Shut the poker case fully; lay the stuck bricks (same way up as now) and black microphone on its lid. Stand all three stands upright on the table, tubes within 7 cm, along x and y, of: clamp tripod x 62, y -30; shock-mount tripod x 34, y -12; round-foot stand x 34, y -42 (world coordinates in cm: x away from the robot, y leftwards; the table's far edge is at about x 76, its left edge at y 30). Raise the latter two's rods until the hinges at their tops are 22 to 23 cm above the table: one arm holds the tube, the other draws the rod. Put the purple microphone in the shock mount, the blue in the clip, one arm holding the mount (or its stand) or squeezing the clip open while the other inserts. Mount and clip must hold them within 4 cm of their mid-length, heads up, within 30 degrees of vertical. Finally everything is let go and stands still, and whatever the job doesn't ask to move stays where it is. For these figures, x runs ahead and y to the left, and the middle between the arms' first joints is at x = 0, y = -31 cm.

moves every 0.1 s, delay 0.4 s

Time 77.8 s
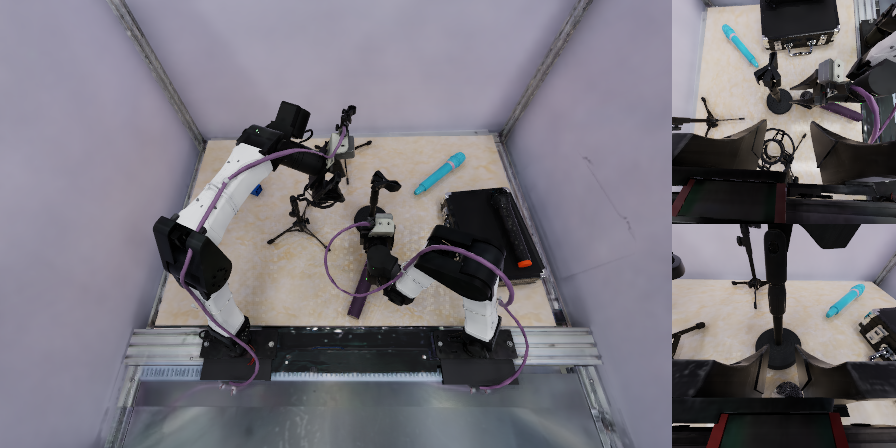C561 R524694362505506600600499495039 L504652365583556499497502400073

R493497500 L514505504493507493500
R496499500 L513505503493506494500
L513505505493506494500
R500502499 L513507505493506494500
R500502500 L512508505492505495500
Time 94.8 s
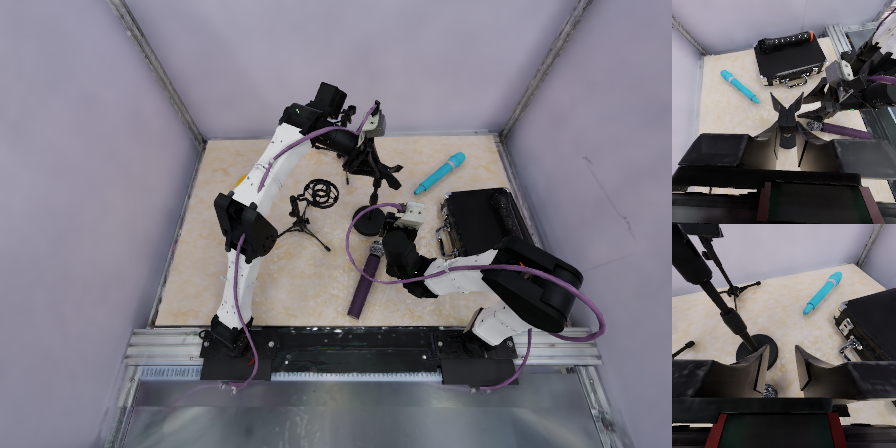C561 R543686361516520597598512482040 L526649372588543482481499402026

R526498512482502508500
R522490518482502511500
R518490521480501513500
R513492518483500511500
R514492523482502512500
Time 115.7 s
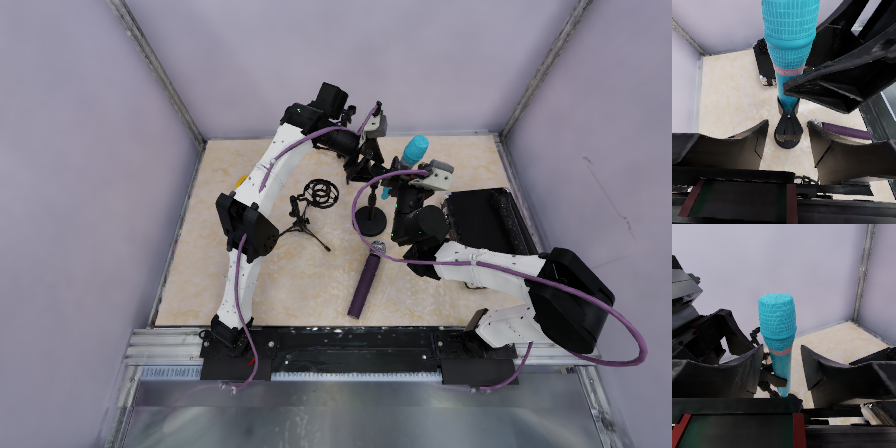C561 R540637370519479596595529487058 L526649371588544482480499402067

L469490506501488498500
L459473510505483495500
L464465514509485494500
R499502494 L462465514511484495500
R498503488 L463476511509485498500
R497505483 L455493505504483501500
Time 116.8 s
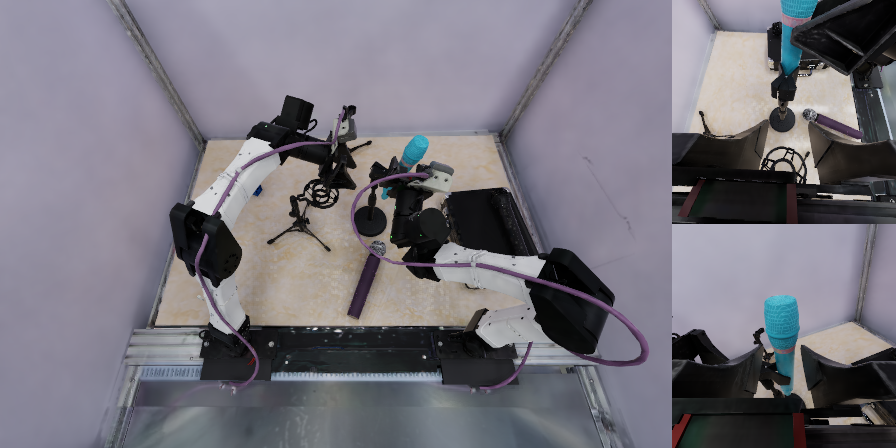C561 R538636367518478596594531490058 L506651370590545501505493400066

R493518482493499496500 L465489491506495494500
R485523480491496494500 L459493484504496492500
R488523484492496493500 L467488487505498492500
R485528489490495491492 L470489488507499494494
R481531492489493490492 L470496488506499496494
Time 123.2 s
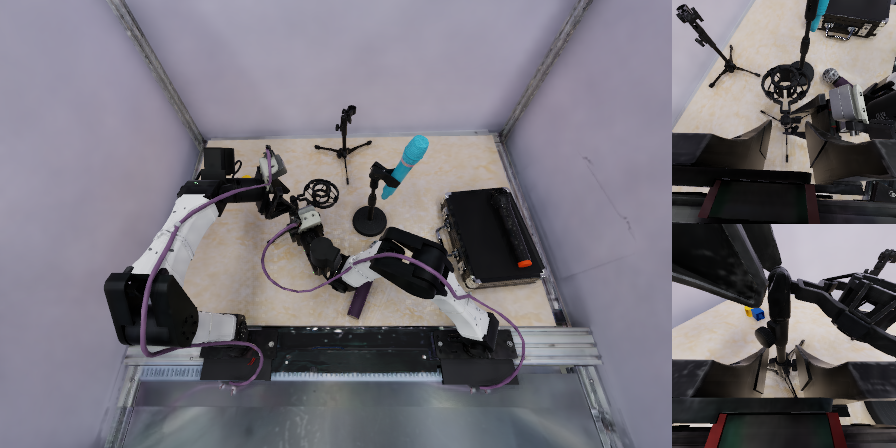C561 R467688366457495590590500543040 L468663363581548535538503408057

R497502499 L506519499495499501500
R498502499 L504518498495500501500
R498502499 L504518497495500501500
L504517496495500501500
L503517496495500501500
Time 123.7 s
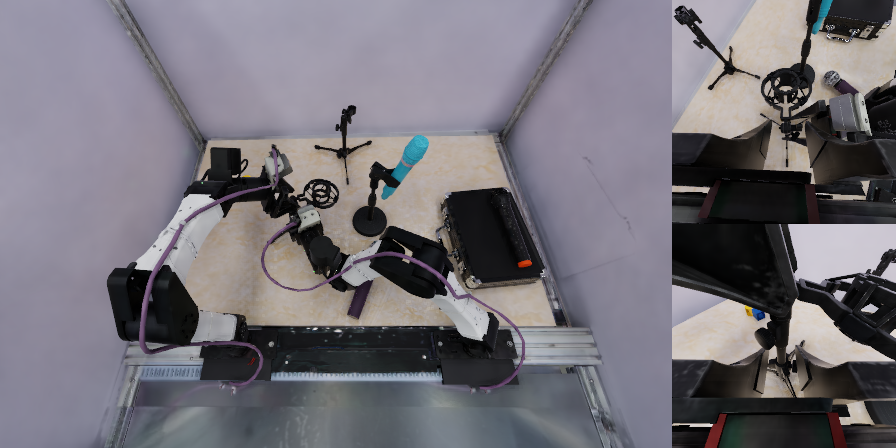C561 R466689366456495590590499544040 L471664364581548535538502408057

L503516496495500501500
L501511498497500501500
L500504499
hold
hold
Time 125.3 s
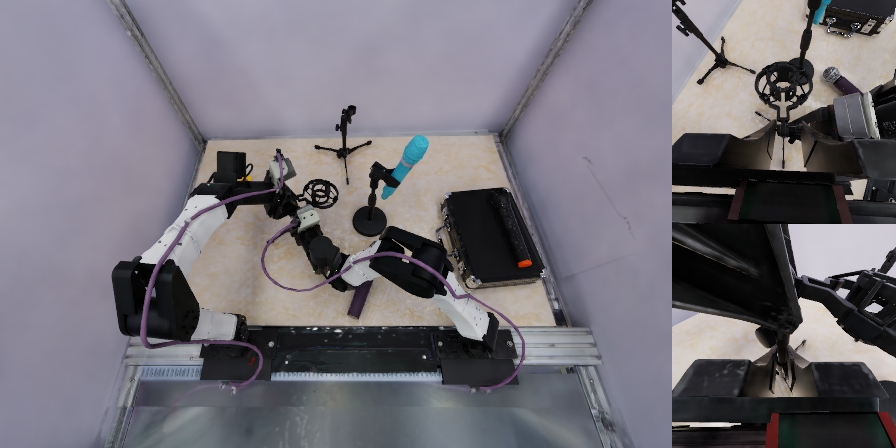C561 R466689366455496589589499545014 L471669363580550533539498408041

L500499500500500500478
R501504499499500498490
R502509499498500496490
R502513498498500495490
R503517498497500493490
R503517498497500493490
R503517498497500493490
R503517498497500493490
R503517498497500493490
R503516498497500493490
R503516498497500493490
R503516498497500494490
R502515498497500494490
R504522497496500492490
R505528496495500490490
R506533496495500489490
R506533496495500489490
R507537495494500487490
R507540495494499487490
R508543494493499486490
R508546494493500485490
R509549494492500484490
R510552493492500483490
R510552494492499483490
R510552493492499483490
R510552493492499483490
R510552493492500483490
R510552493492500483490
R510552493492500483490
R510552494492499483490
R510552494492500483490
R510552494492499483490
R510552493492500483490 L500493502501500499490
R510552493492499483490 L500487503502500499490
R510552493492500483490 L501479505503500499490
R511552494492500483490 L502472506505500498490
R512552494492501483490 L503464508506500497490
R513553495492502483490 L505457510508501496490
R514553496492503483490 L506452512510502495490
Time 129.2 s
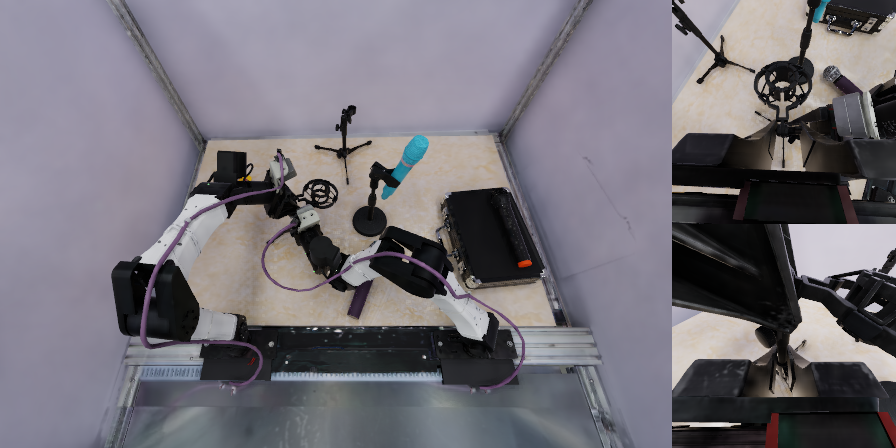C561 R465689366454496589589499546014 L471669363579552532539498408038

R515554497492503483490 L508447513513502493490
R516554497491503483490 L509451513514503493490
R516555497491503482490 L509455512514503493490
R516555497491503482490 L509457512515503492490
R516555497491503482490 L509459512515503492490
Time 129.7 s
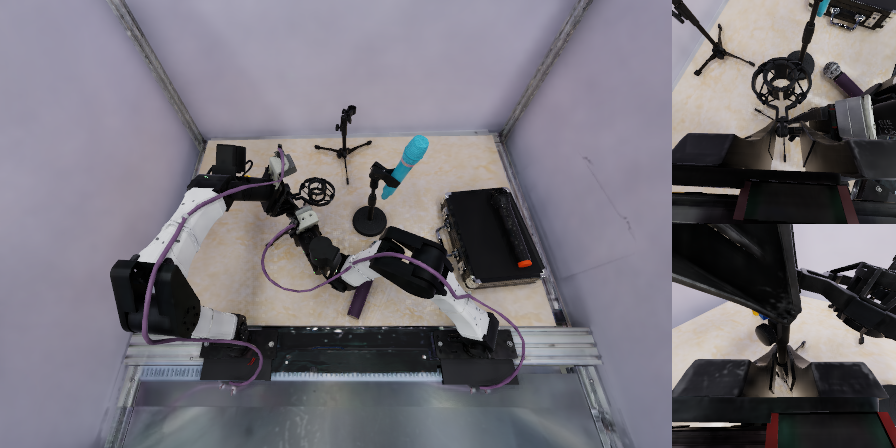C561 R464689365452495588588499548014 L470667363576557531541495409038

R516555497491504482490 L509460512515503492490
R516555497491504482490 L509460512515503492490
R516555497491504482490 L509460512515503492490
R516555497491503482490 L509462512515503493490
R516555497491503482490 L509465511515504493490
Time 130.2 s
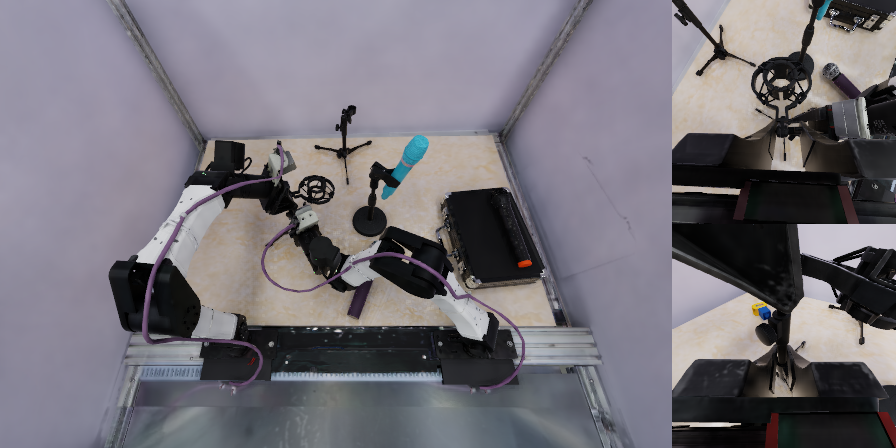C561 R464689365452495587588499548014 L469666363576557531541495409038

R515556496491503482490 L508470510514504494490
R514556495491502482490 L507474509514504495490
R513557495491502482490 L507479508512504496490
R512558494491501482490 L506485508511504497490
R511558494491500482490 L504490508509503498490
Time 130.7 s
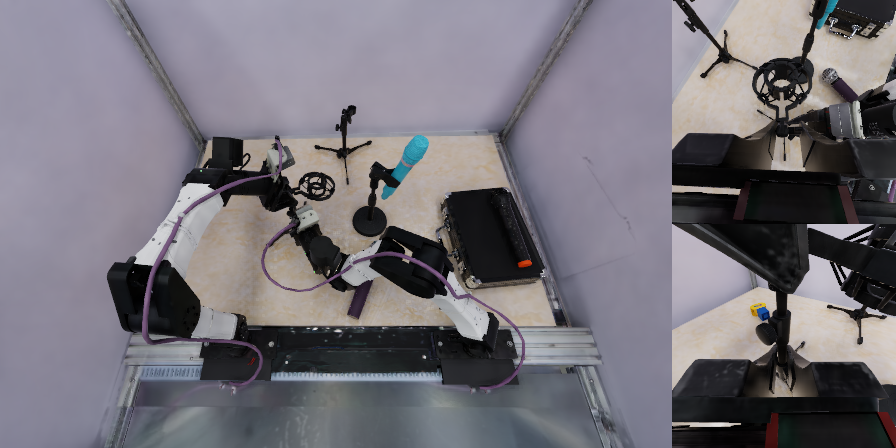C561 R465688366453495588588500547014 L470661364577554533542496409038

R510559493490500482490 L502494508507503499490
R509559492490499482490 L501497507506502500490
R508560492490498482490 L500499506504501501490
R508559492490498482490 L499501504503501502490
R508559491490498482490 L498502504503500502490
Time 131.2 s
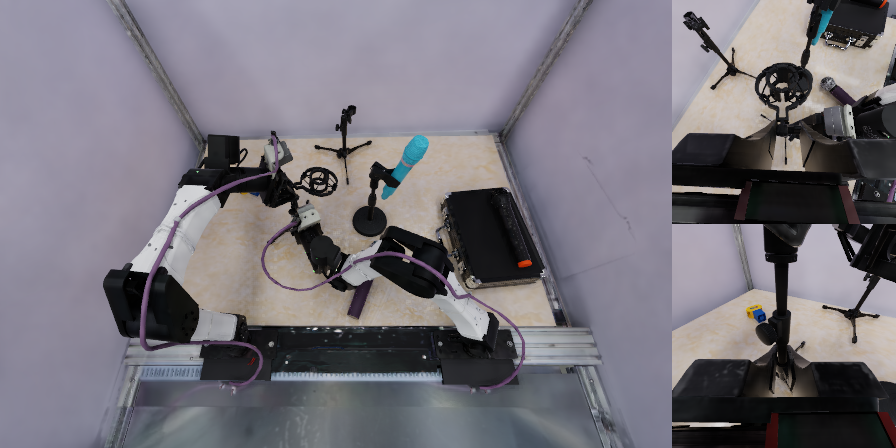C561 R467687367457494590590500543014 L472656365581548535540500408038

R507559491490498482490 L498502504502500502490
R505548492492498485490 L498504502500500502490
R503539493493498488490 L498506500
R502532494494498490490 L497507498498499502490
R501529494495498491490 L497507498497499502490
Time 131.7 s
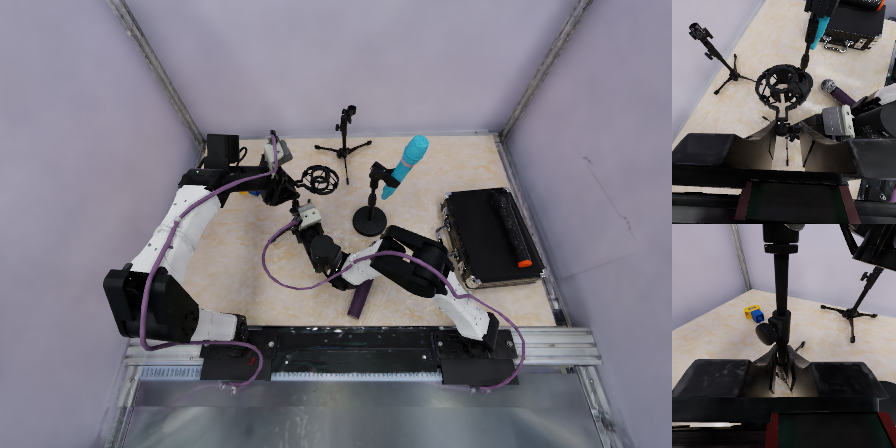C561 R467687367457494590590500543014 L472656365581547535538502408037

R500525495496498493490 L497509496495499502490
R499521495496498494490 L497510495494499502490
R499518495497498495490 L497512493493498503490
R498517495497498496490 L497515492492498503490
R498517495497498496490 L496516491492498503490
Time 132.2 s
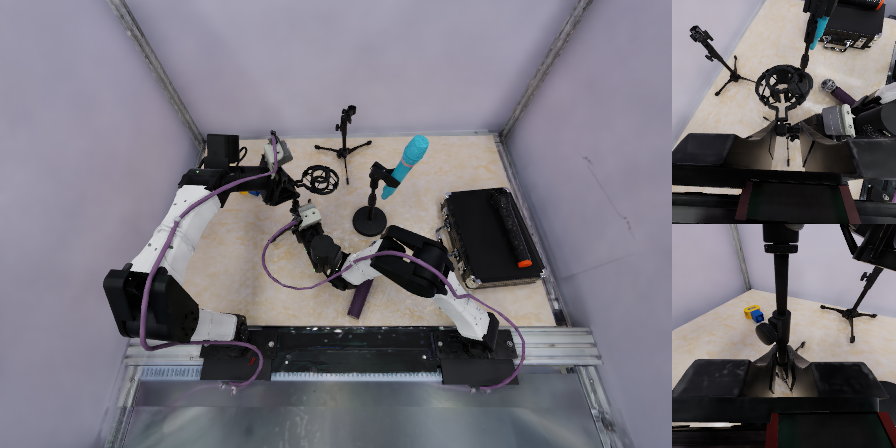C561 R467687367457494590590500543014 L472655365582546534537503407037

R497514496497498497490 L495516492492497503490
R497511496498498498490 L495516492492497503490
R496509496498497499490 L495516492491498503490
R496509496498498498490 L495517492491497503490
R496510496498498498490 L495517492491497503490
R496510496497497498490 L496518492491498503490
R496511496497497498490 L496518492491497503490
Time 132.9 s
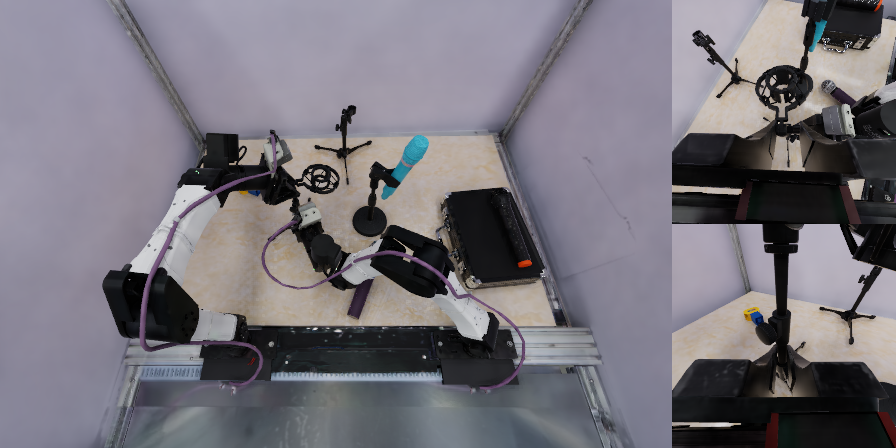C561 R467686368458493590591500542014 L473654365582546534537504407037

R496510496497497498490 L496517492491497503490
R496511496497497498490 L496517492491498503490
R496511496497498498490 L495517493491497503490
R496510496498498498490 L496516493492497502490
R497509496 L497514493492498502490
R499507498 L498513494493498501490
R499505498 L499511494494499501490
R500504499 L500510495494500500490
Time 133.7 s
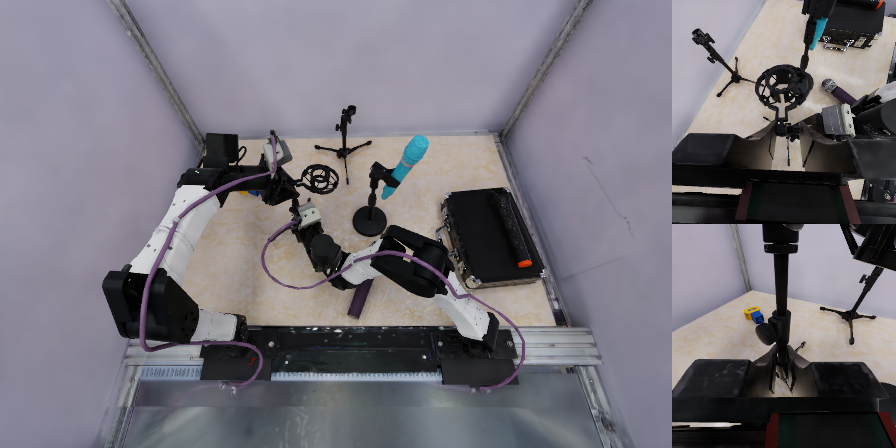C561 R466687367457494590590500543014 L472655365581547535537504407037

R501503500 L500508495495500500490
R501502500 L501507495496500499490
R502502501 L502506496496500499490
R502501501 L502506496496500499490
R502501501 L502505496496500499490
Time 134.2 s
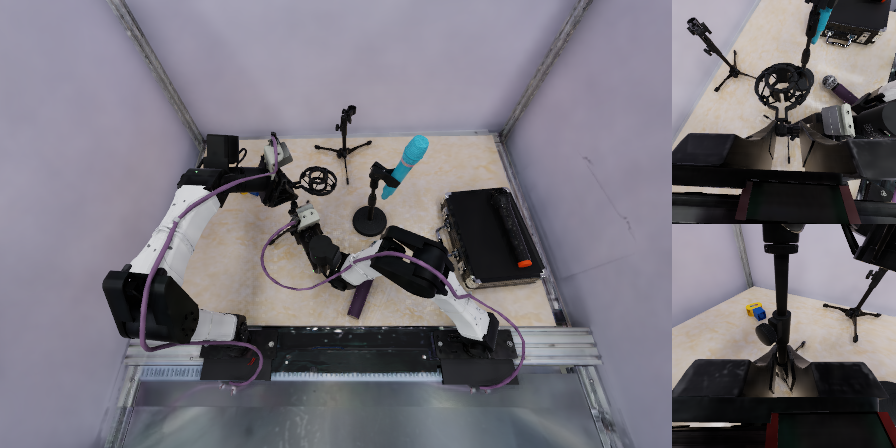C561 R466688366456496589590499544014 L471657364580550535539502408037

R501501501 L502505497496500499490
L502508496495500499490
L501511495495500499490
L501512494494500499490
L501515494494500499490
L501517494493500500490
L501518493492500500490
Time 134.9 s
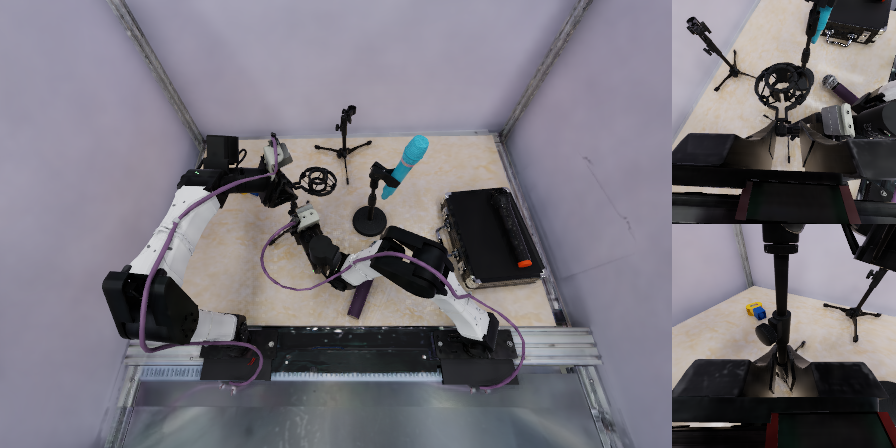C561 R466689366456496589590499544014 L471657364580549535539503408037

L501518494492500500490
L501518494491500500490
L501518494491500500490
L500518494491500500490
L500517494491500500490
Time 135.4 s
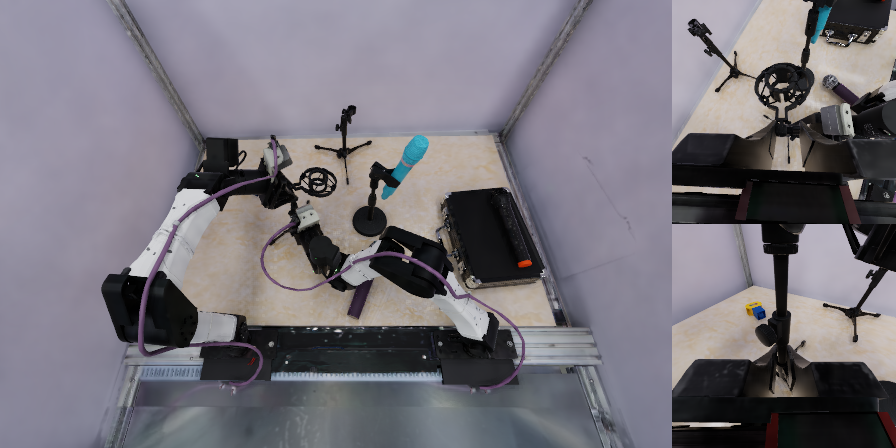C561 R466689366456496590590498544014 L471657364580548536539504408037

L500517494491500500490
L500517494491500500490
L500517495491500500490
L500516496492500501490
L500516496492499501490
L500515496492499501490
L500515496492499501490
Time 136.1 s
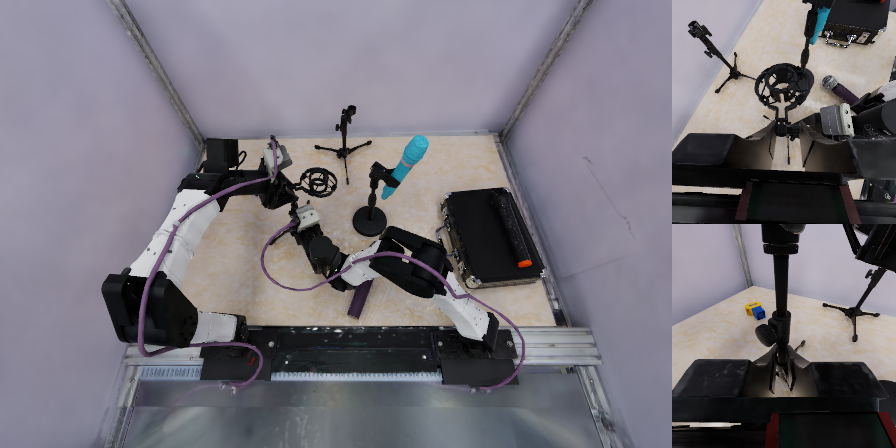C561 R466689367456496590590498544014 L471657364580548535538504408037

L499516496492499501490
L499516496492499501490
L500516496492499501490
L500515496492499501490
L499515496492499501490
L499516496492499501490
L499516496492499501490
L499516496492499501490
L499519495492499501490
L499523494491499501490
L499526493491499502490
L498529492490499503490
L497532492489498504490
R499499499 L496532492489498504490
R499498499 L496534491488497505490
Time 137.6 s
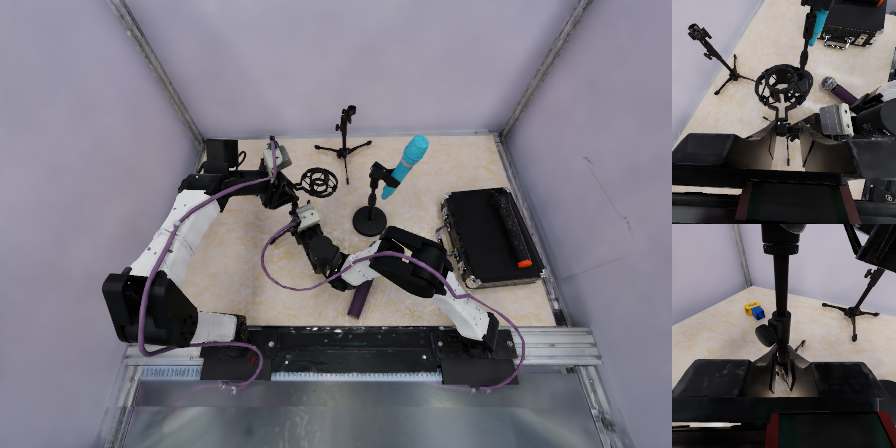C561 R466689367457496590590499543014 L472657364582546535537504407037

R498498498 L495537491487497505490
R498498498 L494538491486497506490
R498498499 L494537491486497506490
R498498499 L494536491486497506490
R498498499 L494536491486497506490
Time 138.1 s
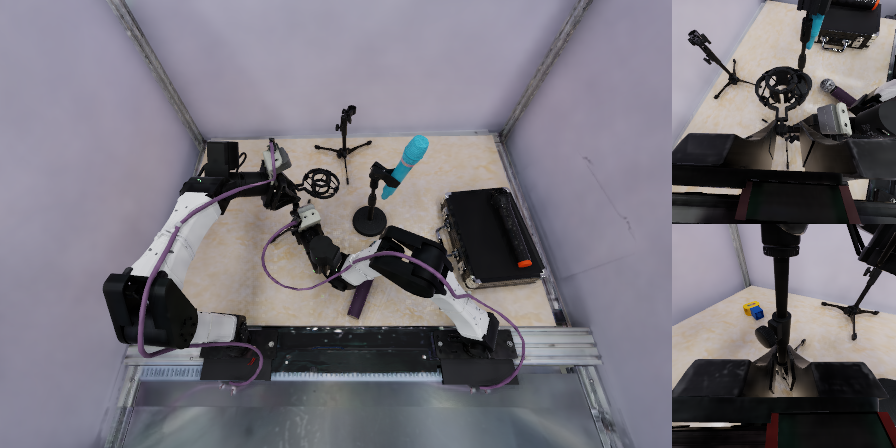C561 R467690367457496590590500543014 L473658363583543534536504407037

R498498499 L494536491486497506490
R498498499 L494536491486497507490
R498498499 L494536491486497507490
R498498499 L494536491486497507490
R498498499 L494536491486497507490
R498498499 L493539491486497507490
R498498499 L492542491486497507490
R498498499 L492542491486497507490
R498498499 L492541491486497507490
R498498499 L492539491486497507490
R498498499 L492539491486497507490
R499498499 L492539491486496507490
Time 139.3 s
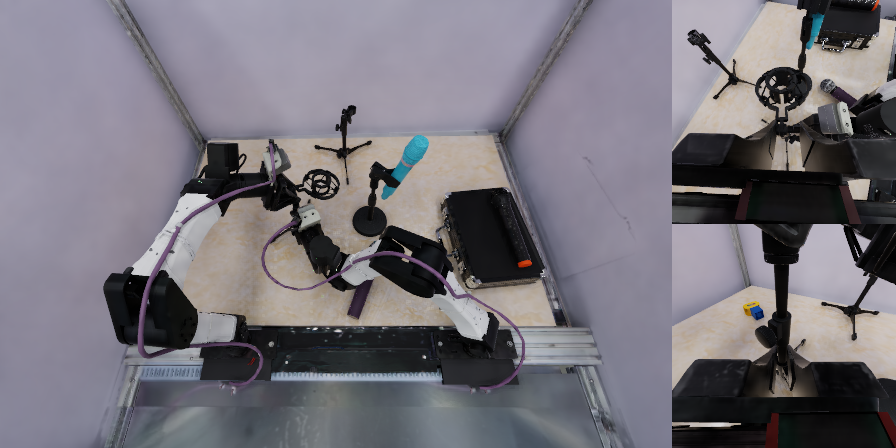C561 R467690367457496590590500543014 L472659363584543534536504407037

R499498499 L492539491486496507490
R499499499 L492539491486496508490
R499498499 L492537491486496508490
R499498499 L492537491486496508490
R499498499 L492537491486496508490
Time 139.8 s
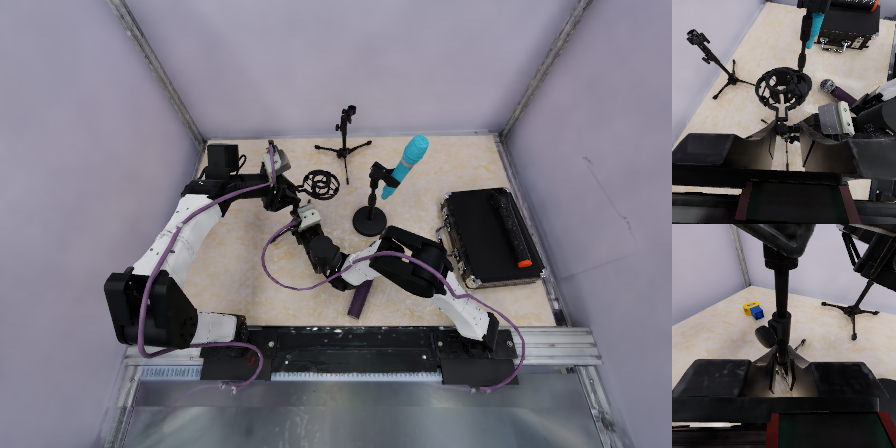C561 R467690367457496590590499543014 L472659363584542534536504407037

R499499499 L492537491486496508490
R499499499 L492537491486496508490
R499499499 L492537491486496508490
R499499499 L492537491486496508490
L492537491486496508490
L492537491486496508490
L492537491486496508490
L492537491486496508490
L492537491486496508490
L492537491486496508490
L492537491486496508490
L492531492487496508490
L493524494488496507490
L494516496489496507490
L494508498491496507490
L495502499492496507490
L496496501493496506490
R500499500499500501527 L497496501494496505490
R501499500499501501527 L498497501495496504490
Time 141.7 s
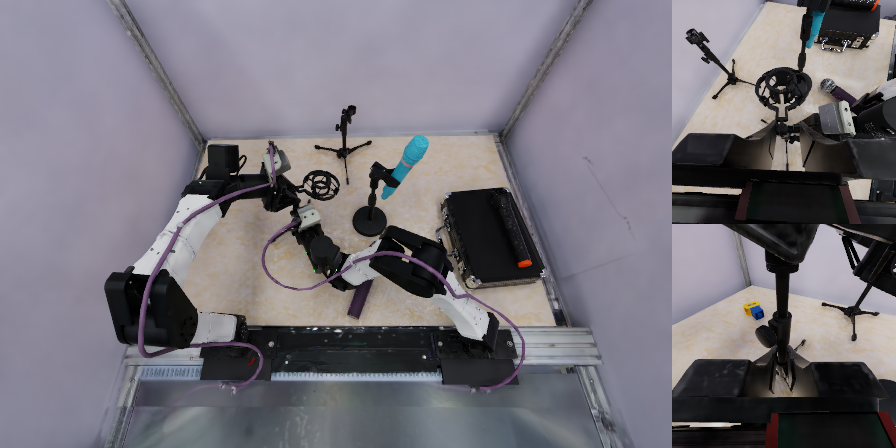C561 R467689367456496590590498544014 L472659363584543533535504407037

R502500501498502502525 L499497501497497503490
R508493505498506508500 L498498502498497503490
R511490508498508510500 L497498503498497504490
R511490508499508510500 L497498503498497504490
R510490508499508509500 L497498503499497503490
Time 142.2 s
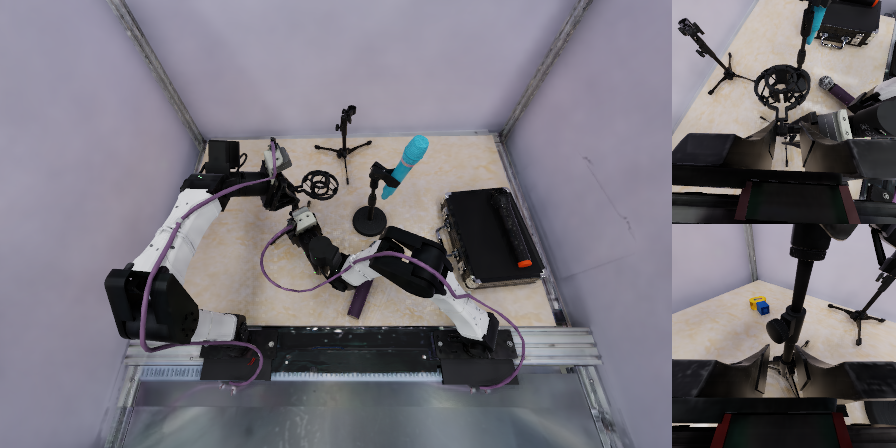C561 R464692365449499586586491551040 L472659363583546532536500407038

R509490508500507508500 L496499505501497503490
R507492506500505506500 L495500505502497503490
R505493505501503504500 L495500505502497503490
R503495503 L496500505502498503490
R506497492 L497500505503498502490
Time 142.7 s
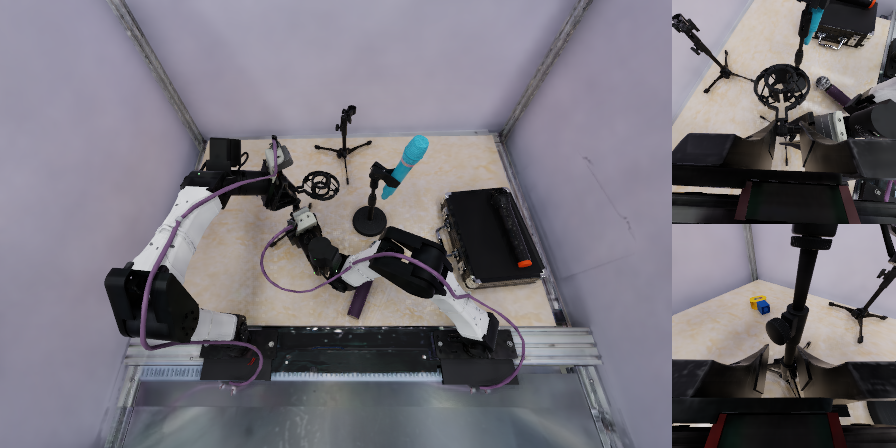C561 R465691365452498588588496547040 L473658362582548531536497407037

R509499481 L497500504503499502490
R517501469498501499500 L498500503
R520494462497501501500 L498500503
R516489464497501502500 L498500503
R520488470492505503500 L499500503
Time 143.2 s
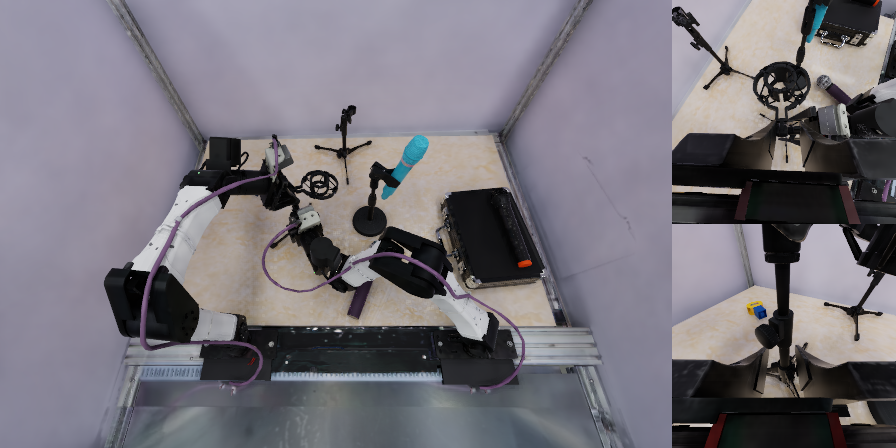C561 R468692365456497590590499544040 L472659362581550532538497408038

R526491476486509504500 L499500503
R533496479480512503505 L499500503
R535501479477513502505 L499500502
R534509479475513499505 L499499502
R535520479474512496500 L499499502
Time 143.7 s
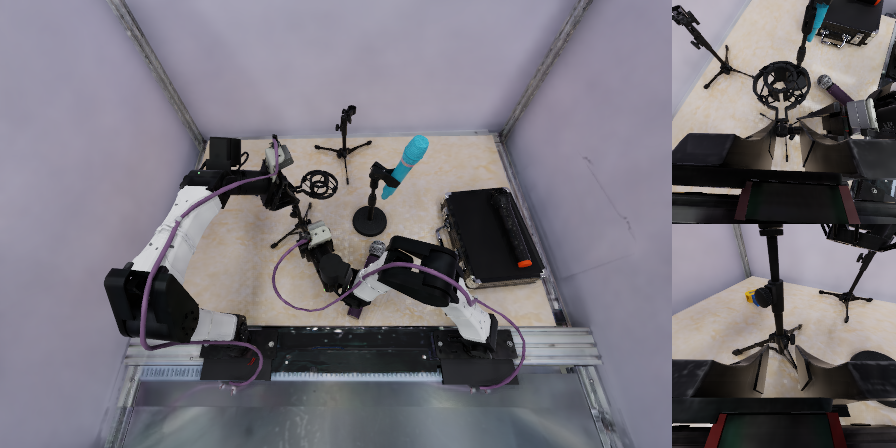C561 R476691353459502591591503541040 L472659362581550532538497408038

R537527477473511494500 L499499502
R538527477474511493500 L499499502
R538523476473512494505 L499499502
R538516476473513495505 L500499502
R538511476473514497506
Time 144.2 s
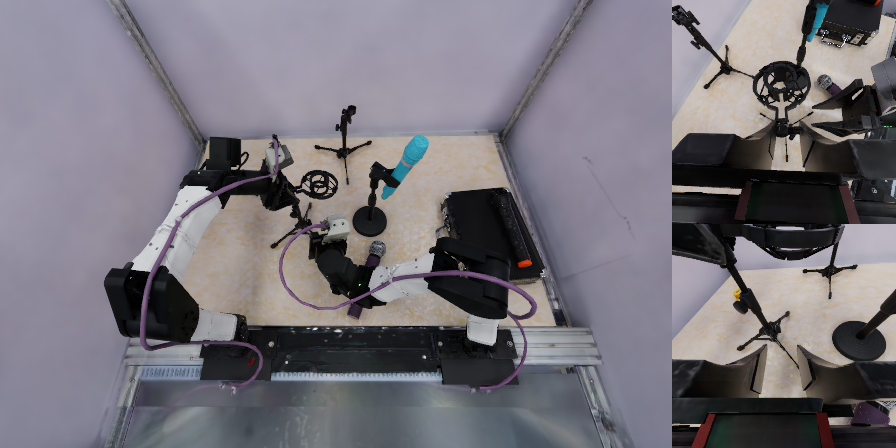C561 R487687347472523593595519524046 L472659362581550532538497408038

R541510475472513498500
R544512473470513497500
R546512473469514497500
R546510473469514497500
R544508473471513497500
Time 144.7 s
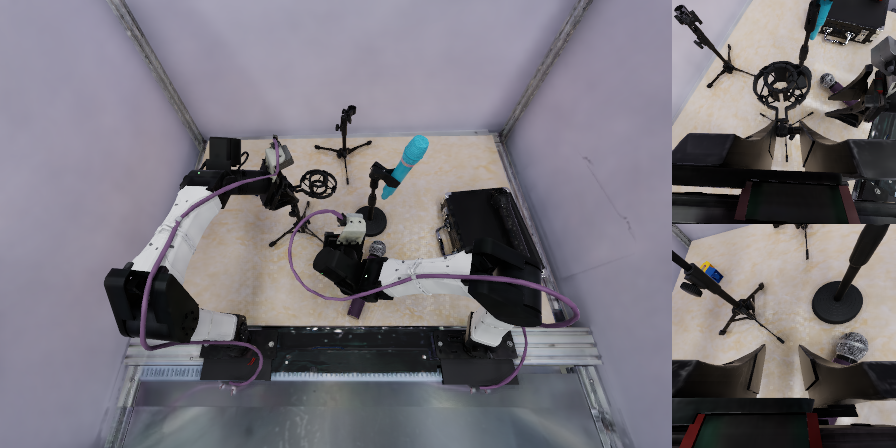C561 R498691340485549586597524504053 L471659363580551533539499408038

R536507476477510497500
R532504478479508497506 L501499499
R527502481482507497506 L501499499
R524500483483506498505
R521498485486505498500 L501498499
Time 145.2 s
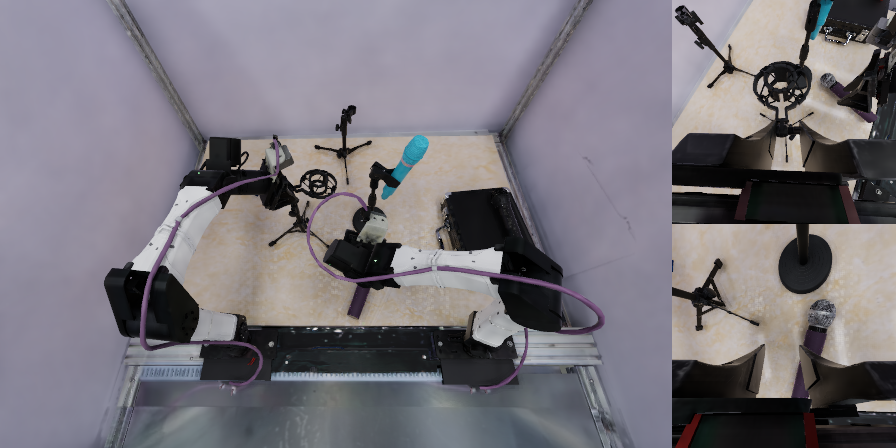C561 R511694333497573568595523480053 L471659363580551533539499408038

R518497486488504498500 L501499499
R516497487489503498500 L501498499
R516497489490503498500 L501498498
R516497490490503498500 L501499498
R517496490490503497500 L501499499
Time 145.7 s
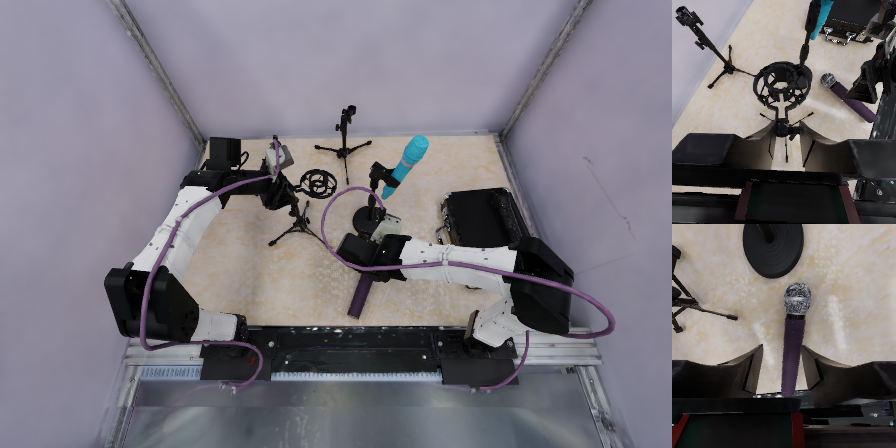C561 R517695329501583556593519469059 L471659363580551533539499408038

R514497490492502497500 L501499498
R512497491493501497500 L502499498
R509496493495500497500 L501499499
R508496494496499497500 L501499499
R509496495496499497500
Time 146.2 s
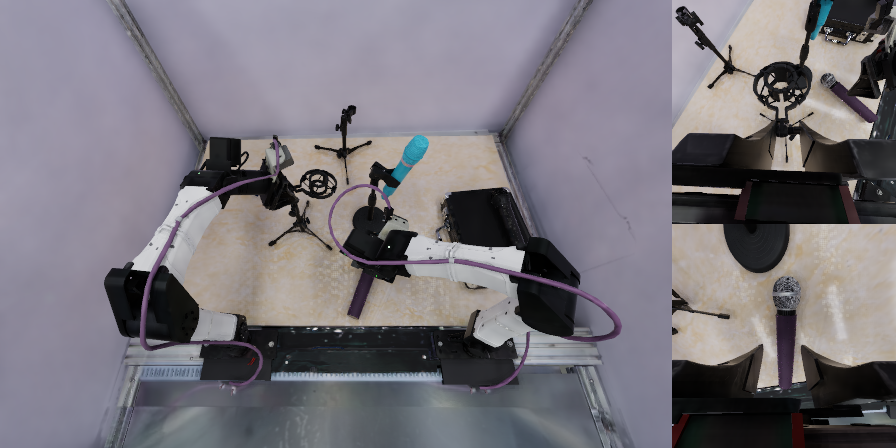C561 R520695327503587550591518464059 L471659363580551533539499408038

R508496495497499497500 L501498499
R508496496497499497500 L502499499
R505496497498499497500 L501499499
R503498498
R502500499
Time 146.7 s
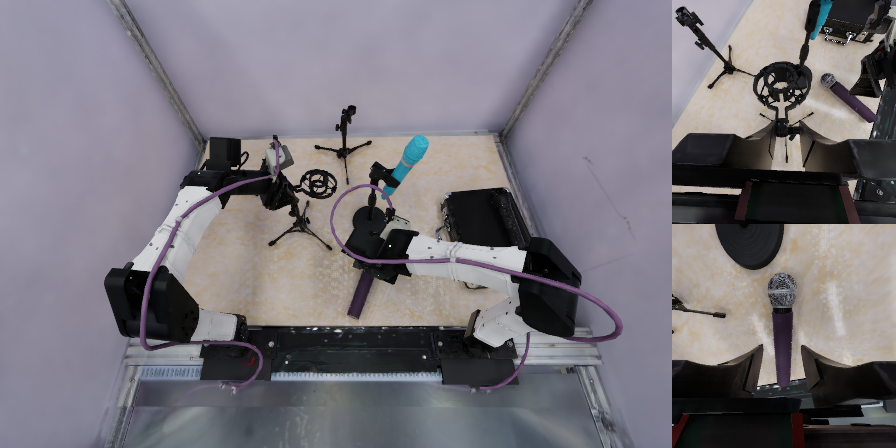C561 R521695326503588547591517463059 L471659363580550533539500408038

R502502499
R501502500
hold
hold
hold
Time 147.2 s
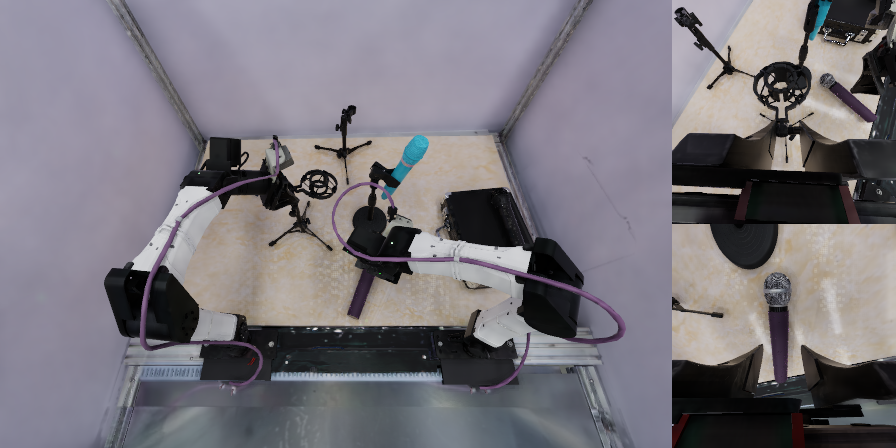C561 R523694326505589546592514463059 L472659363580550533538499408038

hold
hold
hold
hold
R498509505499500501500
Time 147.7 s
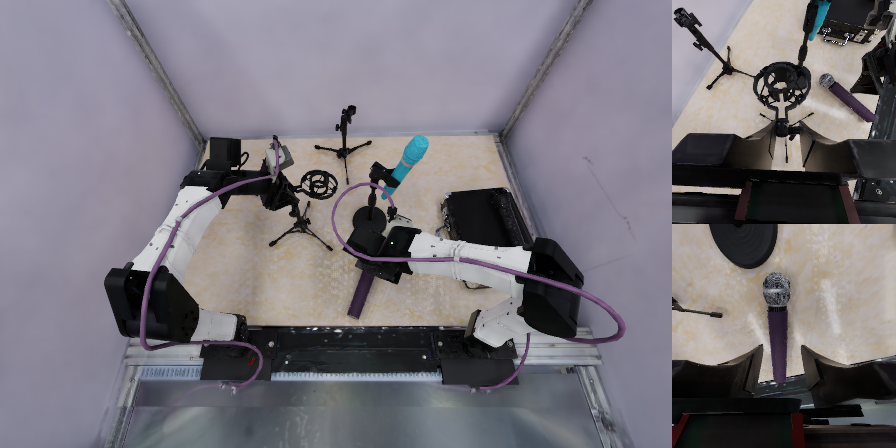C561 R523694326505589546592514463059 L472659363580550532538499408038

R496516511497500501500
R494525515495499502500
R494531514493498502500
R494527509494497502500
R495525505494497502500
R496523502495497502500
R498523501495497502500
R500521499495498501500
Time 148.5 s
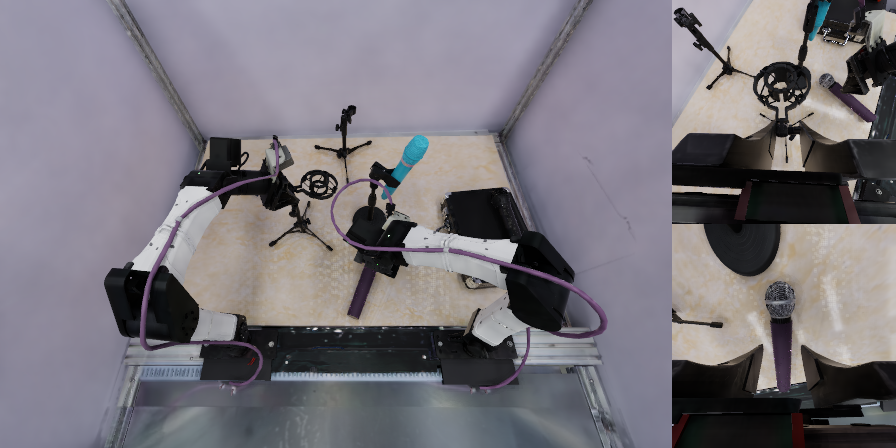C561 R522700332504591542591514461059 L472659363580550532538499408038

R500518499496498501500
R500517499496498501500
R500517498496498500500
R501518498496499500500
R502518498496499500500
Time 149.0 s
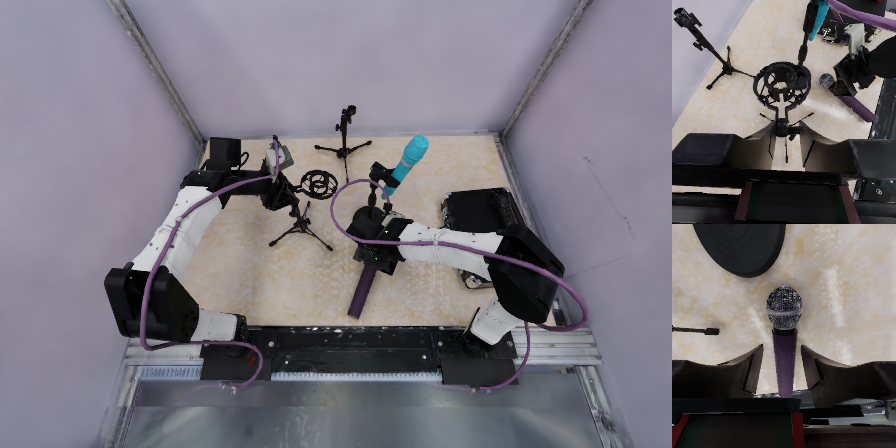C561 R521705334501592538591515462059 L472659363580550532538499408038

R502515497497499500500
R503512496
R502509495
R502509494
R503509494
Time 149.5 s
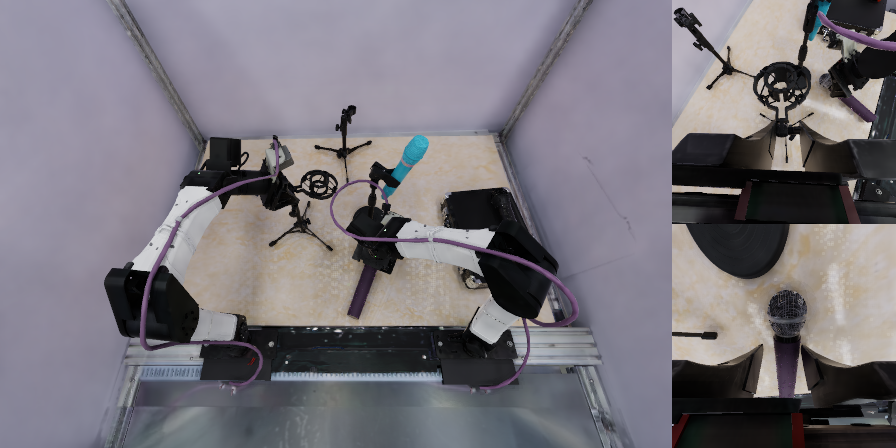C561 R520708335499593536591515462059 L472659363580550532538499408038

R503509494
R502508495
R501505497
R500502498
hold
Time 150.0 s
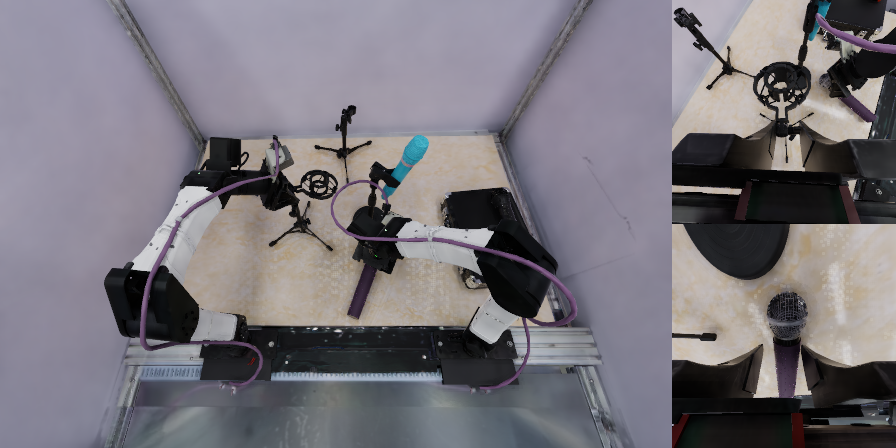C561 R520709335499593535592515463059 L472659363580550532538499408038

hold
hold
hold
R499499500500500500460
R499499500500500500460
